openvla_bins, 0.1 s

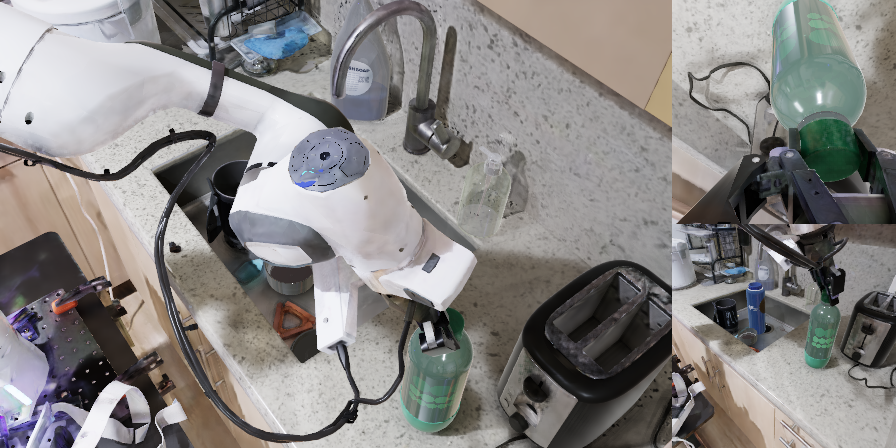R 136 129 837, 42 55 73, -7 -78 63, 42. Camera 969, 0 -63 -78

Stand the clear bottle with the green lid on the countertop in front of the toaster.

128 128 128 128 128 128 6
